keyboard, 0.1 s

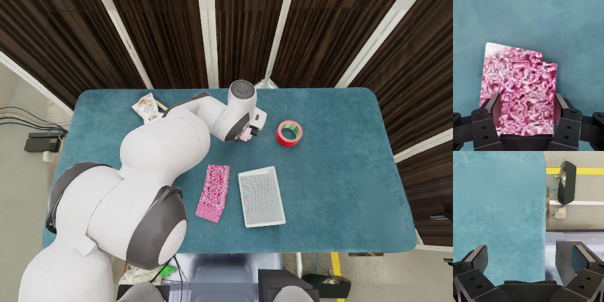R 506 542 -15, 1 100 -2, -2 -2 -100, 85. L 55 827 396, 3 100 8, -35 9 -93, 52. Camera 846, 0 94 35, 100 0 0

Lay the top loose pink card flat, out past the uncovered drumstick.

L> r5 s1 x16
